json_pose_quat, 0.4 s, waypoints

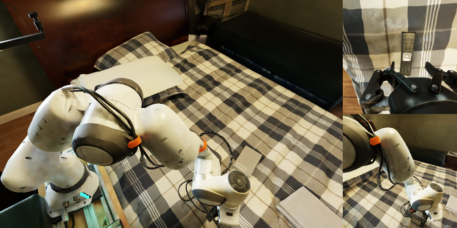R 464 -408 130, 0 0 -100, 100 4 0, 86. Camera 185 -454 997, 36 56 -75, 84 -55 0
{"arm": {"position": [0.464, -0.408, 0.130], "rotation": [0.001, 0.691, 0.722, 0.000], "gripper": 0.086}}

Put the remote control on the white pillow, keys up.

{"arm": {"position": [0.464, -0.409, 0.064], "rotation": [-0.004, 0.697, 0.717, -0.002], "gripper": 0.076}}
